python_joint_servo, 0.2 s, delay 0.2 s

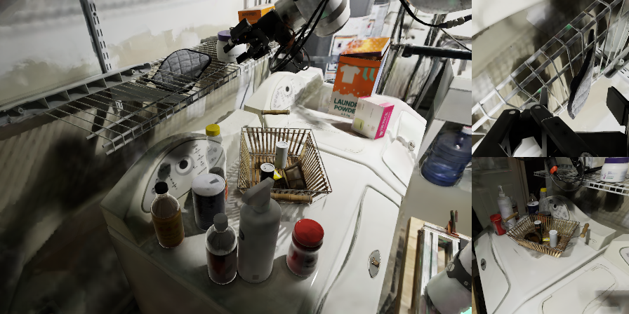R joints -18 6 4 -101 50 143 -16, 740 -113 362, 74 30 -60, 20 76 62, 60. Camera 296 587 593, 42 -69 -59, -85 -53 0
arm.servo_j([-0.309, 0.104, 0.061, -1.768, 0.877, 2.502, -0.283])
arm.gripper.move(0.060)

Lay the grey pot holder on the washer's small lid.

arm.servo_j([-0.314, 0.149, 0.079, -1.738, 1.039, 2.608, -0.380])
